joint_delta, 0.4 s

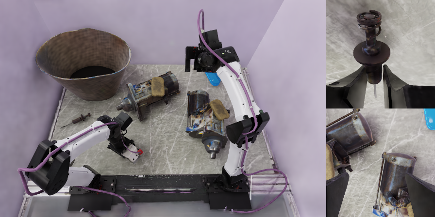R joints 19 111 128 -65 7 16, 446 -160 299, 68 10 -73, 5 -99 -9, 88. L joints -34 76 43 -57 14 91, 158 189 48, -14 -21 -97, -82 57 -1, 23. Camera -165 20 960, 52 -3 -86, -1 -100 3

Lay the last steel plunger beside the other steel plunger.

R582474425548569564501 L768496565411501546486
